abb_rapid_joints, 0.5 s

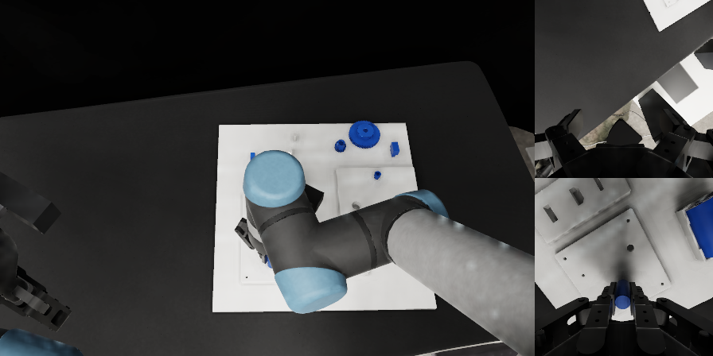R joints -172 -78 128 -140 -90 49, 418 -53 46, 0 0 -100, -65 -76 0, 15. L joints -204 -117 116 -90 -91 18, 330 249 317, 0 -2 -100, -66 -75 1, 85. Camera 116 16 900, 47 -9 -88, -20 -98 0
T_ROB_R: MoveAbsJ [-171.6,-77.8,127.6,-139.7,-90.0,49.0], vmax, fine, tool0;
T_ROB_R: g_MoveTo 14.7;
T_ROB_L: MoveAbsJ [-203.7,-116.7,115.9,-89.8,-90.9,18.1], vmax, fine, tool0;
T_ROB_L: g_MoveTo 85.0;

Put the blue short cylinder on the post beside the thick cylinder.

T_ROB_R: MoveAbsJ [-171.6,-77.3,127.8,-140.2,-90.0,49.0], vmax, fine, tool0;
T_ROB_R: g_MoveTo 0.3;
